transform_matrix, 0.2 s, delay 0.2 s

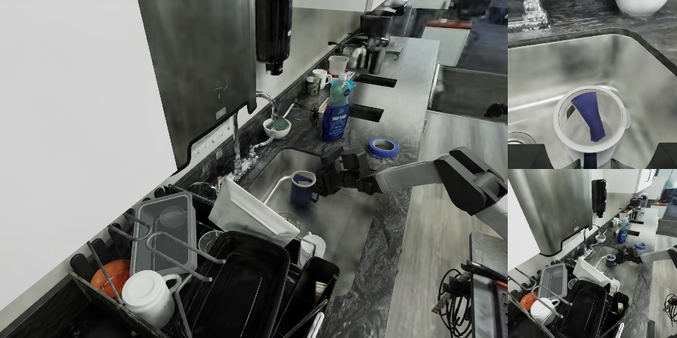R 611 -288 86, 85 -25 -46, -28 -96 0, 34. Camera 420 497 784, 40 -68 -61, -87 -49 -2
matrix: 0.445 -0.284 0.849 0.611 -0.133 -0.959 -0.251 -0.288 0.885 -0.001 -0.465 0.086; gripper: 0.034

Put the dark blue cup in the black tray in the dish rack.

matrix: 0.475 -0.282 0.833 0.607 -0.147 -0.959 -0.241 -0.284 0.868 -0.007 -0.497 0.074
